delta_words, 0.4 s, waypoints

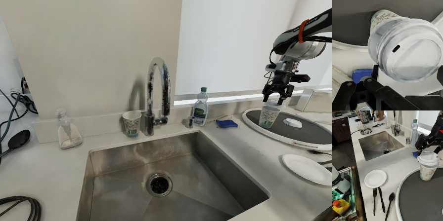R 590 225 684, -21 95 -23, 13 -20 -97, 84. Camera 395, 2 40 92, 100 -5 0

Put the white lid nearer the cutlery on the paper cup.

R down 16 away 14 tipaway 1 cw 1 tipright 1 close 10
